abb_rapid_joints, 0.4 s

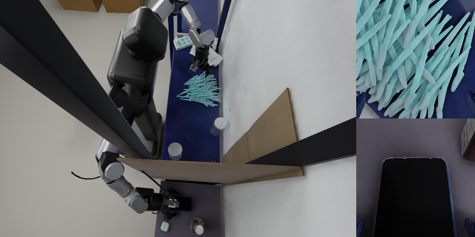R joints 19 -66 17 -60 -1 -30 -26, 241 -611 21, 76 0 -65, 0 -100 0, 103. L joints -61 83 -70 -114 -94 -59 -11, 328 261 134, 2 -18 -98, -80 59 -12, 102. Camera 235 -549 1176, -3 39 -92, 100 8 0
T_ROB_R: MoveAbsJ [18.7,-66.0,17.1,-59.5,-0.5,-30.2,-26.4], vmax, fine, tool0;
T_ROB_R: g_MoveTo 102.9;
T_ROB_L: MoveAbsJ [-60.7,83.2,-70.3,-113.9,-94.4,-58.7,-11.0], vmax, fine, tool0;
T_ROB_L: g_MoveTo 102.4;

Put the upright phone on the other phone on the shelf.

T_ROB_R: MoveAbsJ [33.1,-71.5,8.0,-72.5,-5.3,-27.4,-26.8], vmax, fine, tool0;
T_ROB_R: g_MoveTo 103.1;
T_ROB_L: g_MoveTo 103.4;
